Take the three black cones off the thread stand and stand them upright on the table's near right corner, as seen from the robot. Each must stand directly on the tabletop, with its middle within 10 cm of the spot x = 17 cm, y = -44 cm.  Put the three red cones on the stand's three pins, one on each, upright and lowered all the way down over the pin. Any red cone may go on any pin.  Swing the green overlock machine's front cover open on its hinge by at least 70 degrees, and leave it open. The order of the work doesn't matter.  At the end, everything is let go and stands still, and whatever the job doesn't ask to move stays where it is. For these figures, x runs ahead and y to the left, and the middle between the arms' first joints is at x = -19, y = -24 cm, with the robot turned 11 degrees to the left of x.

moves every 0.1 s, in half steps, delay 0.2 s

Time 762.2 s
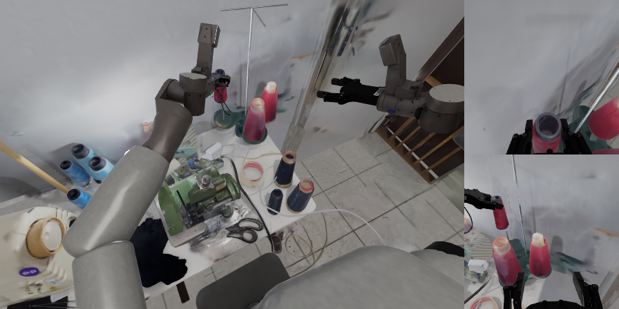C557 R569611379435537566571500570067e653595266 L495623406524550583596499473037e452593274

L497498501
L497496501
L497496501
L497496501
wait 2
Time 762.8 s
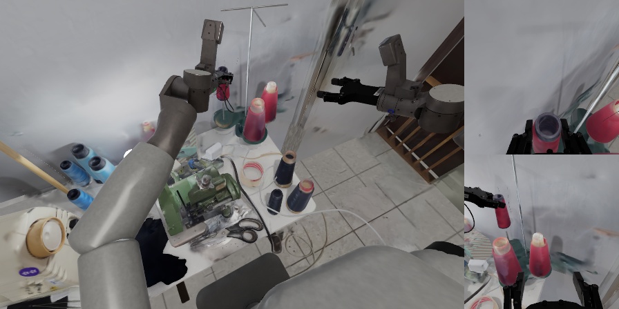C557 R569611379435537566571500570067e653595266 L496622407523550583596499473037e454592275

hold
L497530501
L497560501
L501576498
L501574498
L501572498
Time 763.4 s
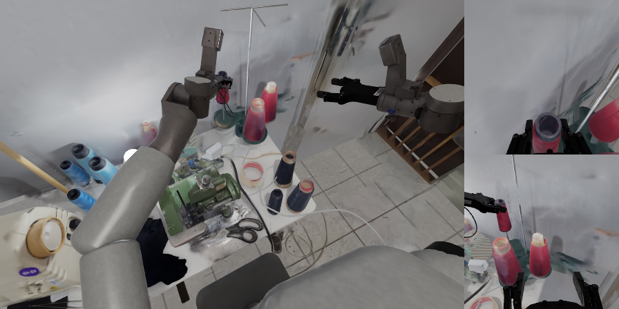C557 R569611379435537566571500570067e653595266 L495628407523550584596500474037e454595275

L501568498
L501544498
L503534499
L504534500
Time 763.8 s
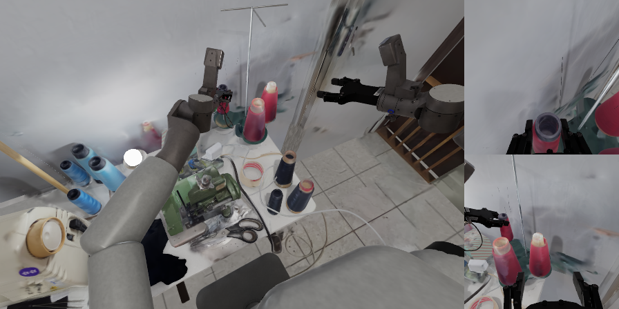C557 R569611379435537566571500570067e653595266 L495641407523550583596500474037e454601275

L505536498
L504530497
L504522500
L504520500
